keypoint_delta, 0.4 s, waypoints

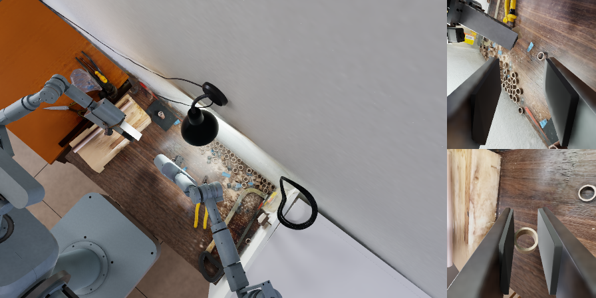R -207 1263 230, -45 74 50, 62 66 -42, 19. L -307 1207 306, 68 58 -45, -63 78 4, 35. Camera 1382, 2 98 21, 100 -2 0

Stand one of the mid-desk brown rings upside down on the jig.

R501496503490493496472488493 L499506484501502501495490480
